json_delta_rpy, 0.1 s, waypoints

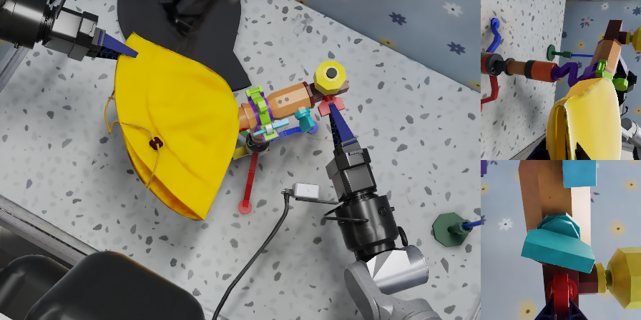R 504 -102 312, 66 75 1, 1 -2 100, 9. L 421 223 335, 30 -87 -38, 11 -37 92, 11. Camera 191 -101 1317, 16 9 -98, 48 -87 0

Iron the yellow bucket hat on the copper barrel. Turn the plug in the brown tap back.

{"right": {"position": {"x": 0.2, "y": 0.0, "z": -0.6}, "rotation": {"roll": -0.2, "pitch": -0.1, "yaw": 0.0}, "grip": 0.00}, "left": {"position": {"x": 9.5, "y": 10.9, "z": 0.0}, "rotation": {"roll": 0.3, "pitch": -0.2, "yaw": -0.3}, "grip": 0.01}}
